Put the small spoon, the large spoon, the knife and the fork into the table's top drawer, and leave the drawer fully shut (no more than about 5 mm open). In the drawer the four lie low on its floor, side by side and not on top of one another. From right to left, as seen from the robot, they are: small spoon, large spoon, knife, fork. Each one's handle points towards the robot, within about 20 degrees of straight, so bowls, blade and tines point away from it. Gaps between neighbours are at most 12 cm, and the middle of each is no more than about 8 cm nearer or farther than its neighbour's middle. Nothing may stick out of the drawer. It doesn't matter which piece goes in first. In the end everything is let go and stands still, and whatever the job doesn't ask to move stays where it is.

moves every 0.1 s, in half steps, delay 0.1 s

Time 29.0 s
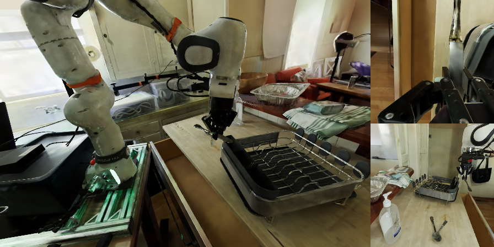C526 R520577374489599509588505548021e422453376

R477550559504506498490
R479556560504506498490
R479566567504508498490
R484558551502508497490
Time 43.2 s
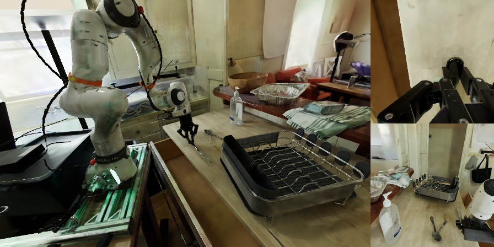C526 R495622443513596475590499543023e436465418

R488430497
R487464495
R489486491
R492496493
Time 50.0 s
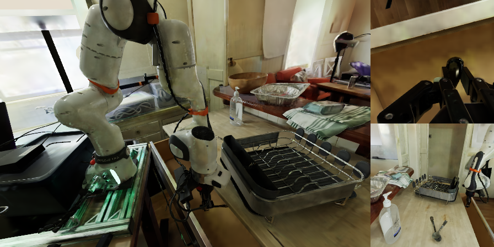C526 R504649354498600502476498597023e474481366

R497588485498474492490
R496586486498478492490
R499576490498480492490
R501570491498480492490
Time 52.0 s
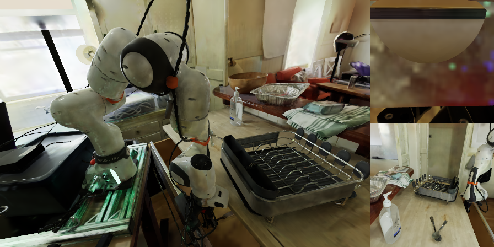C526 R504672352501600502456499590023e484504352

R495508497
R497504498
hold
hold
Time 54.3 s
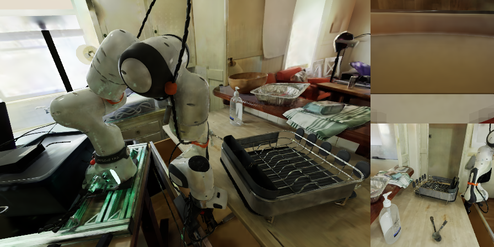C526 R505671351504600501455501589038e482501351

R490334508500502504500
R488320512502516508500
R488316516503530511500
R491318520505542512500
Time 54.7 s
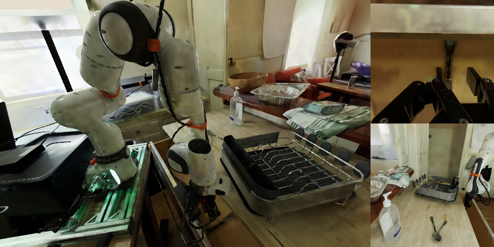C526 R507649349503600501458500591038e472483360

R494320522507550511500
R496326523508556510500
R497332524508558507500
R500350521505558503500
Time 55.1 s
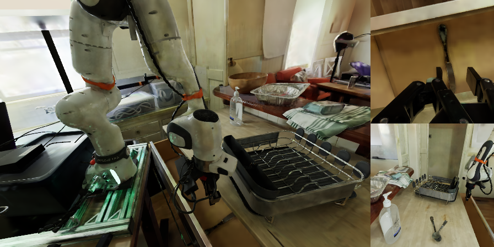C526 R510624350499600502481497598038e455465373

R502366517503558502500
R505388515500558500500
R511402513497558498500
R516416509494556494500
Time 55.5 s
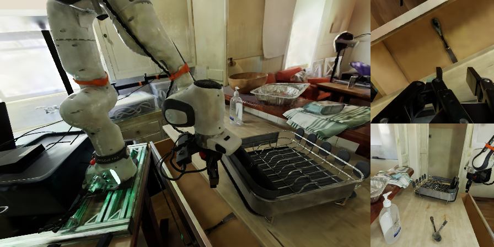C526 R513606351501600502508498600038e438457375

R518426508492556493500
R521436508491556492500
R522440506491556492500
R525446505489554491500
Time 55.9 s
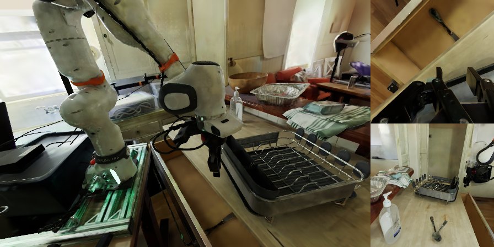C526 R518596352507600496534501594038e429454375

R526450499488554493500
R527454493486554492500
R531458490484556491500
R533460487482556492500
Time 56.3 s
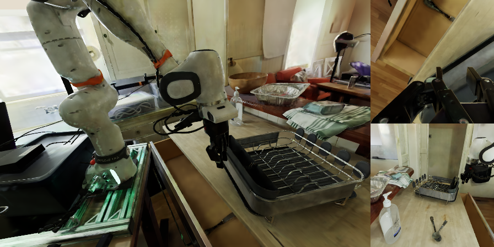C526 R523589353511599488557504582038e425453375

R535462488482554492500
R536464486482554492500
R537464485480554491500
R540466484480554491500
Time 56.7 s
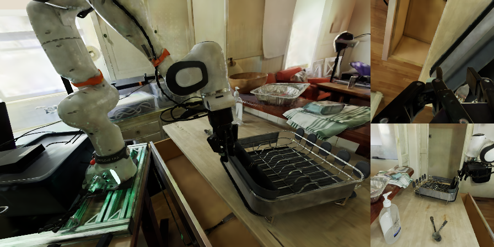C526 R528584352513596477576506565038e424453377

R541468485481554489500
R543470486481554489500
R544472484478556490500
R547474483478556490500
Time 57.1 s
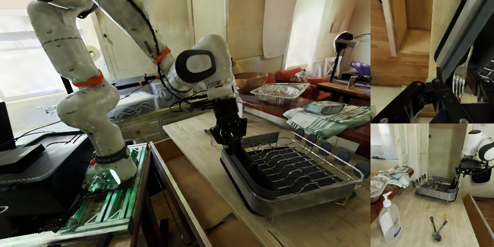C526 R533578352512593465590504543038e426453378

R551476484478554490500
R555476486481554489500
R556476487481554489500
R545486491485540494500
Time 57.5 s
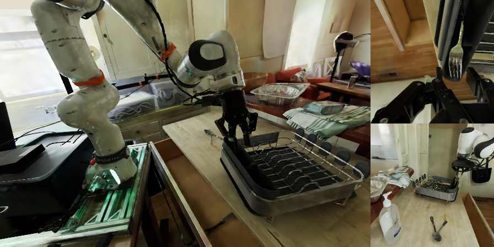C526 R538573350508589455598501518038e430454379

R534496494488524497500
R521504496493514500500
R512508495495508501500
R508506498495506501500
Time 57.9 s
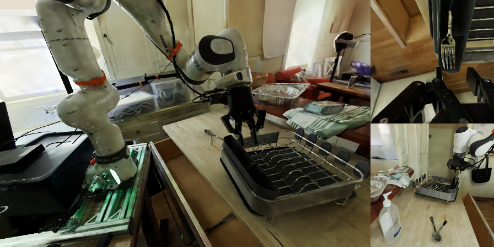C526 R541572350505588452600499510038e434455380

R508504498495506501500
R507504500
R508504502
R504504500
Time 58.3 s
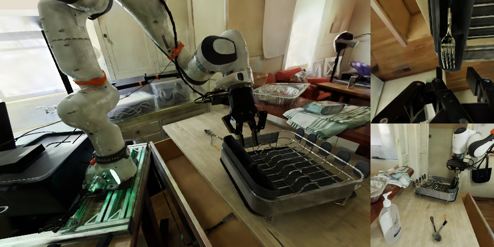C526 R542572350504586450600500507038e435455380

hold
hold
hold
hold
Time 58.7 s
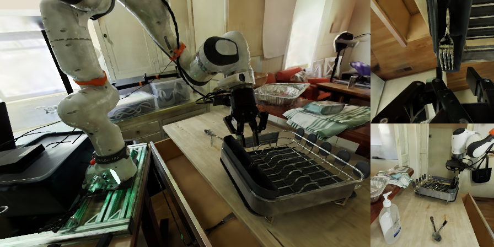C526 R542573350503586450600500507038e437456380

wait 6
R498520487500498500510
R496540479502498501510
R496554475503500499507
R502562478
R504560481
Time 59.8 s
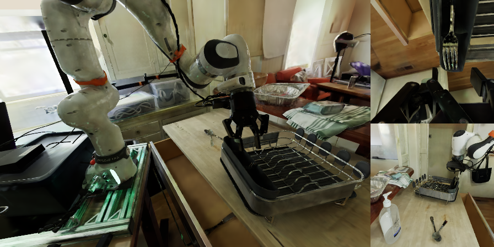C526 R541576346502586449600501507048e438456379

R506552485
R506544490
R506534494
R508530495
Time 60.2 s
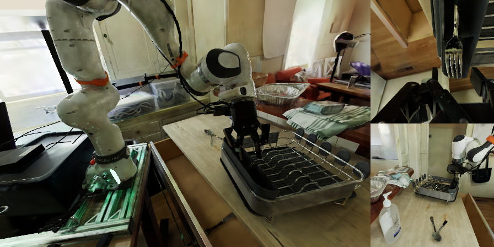C526 R541582343502586449600502507048e442457378

R508528495
R506530494
R506532494
R506530494
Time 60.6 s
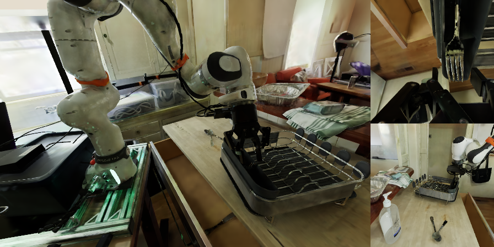C526 R542584342502586449600502507048e443458378

R505526499
R506522501
R506518501
R505516503
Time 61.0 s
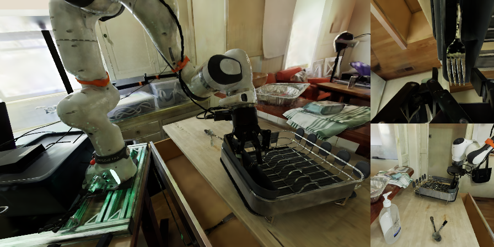C526 R541585342502586449600502507048e444458378

R506514501
R505514503
R503514502
R501510503
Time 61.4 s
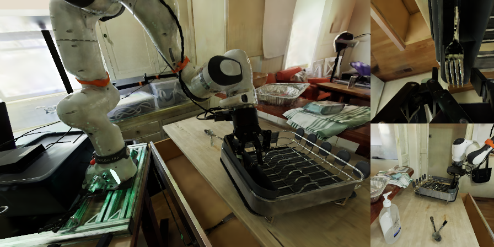C526 R542586342503586450600500507048e444458377

R499506502
hold
hold
hold
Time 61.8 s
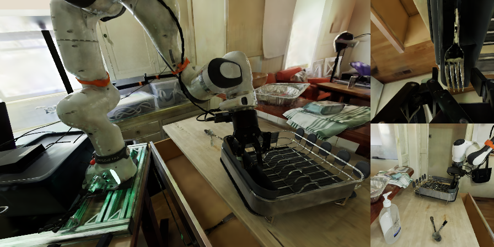C526 R542587342504587450600500507048e445459377

hold
R499498502500498500460
R500498500500500500460
R500498500500500500460
R498498499500500500464
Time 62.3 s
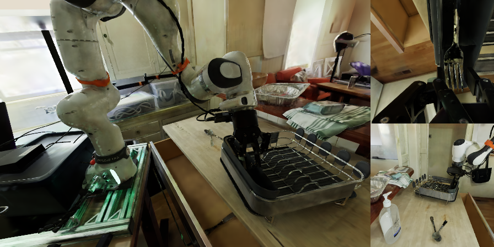C526 R542587342504587450600500507027e445459377

R500498500500500500473
R500498500500500500474
R500498500500500500474
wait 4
R498486499
R499474497
R500454488
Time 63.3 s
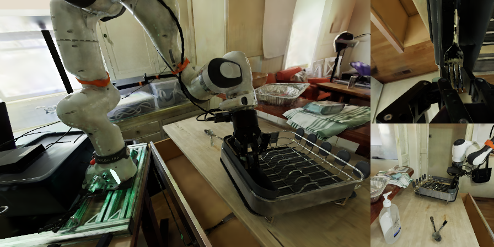C526 R543586342504587450600499507026e444458377

R498440480503500502490
R497424466509498505490
R495414458513500505490
R497406450517500507490
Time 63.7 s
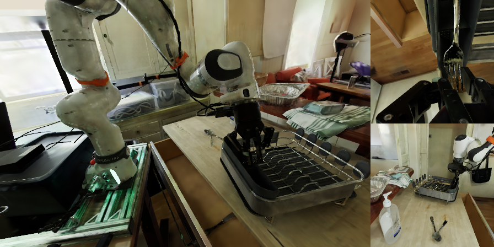C526 R543578338506588453600497507026e439457377

R496404447518498508490
R498404448518498508490
R499406451519498507490
R500436468515498506490
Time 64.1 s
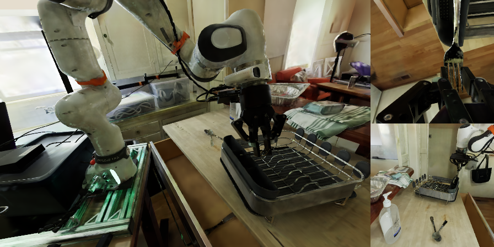C526 R543563329505592460600497507026e433455376

R499464486510498506490
R499490502507498509490
R499502509507498509490
R499504509505498508490
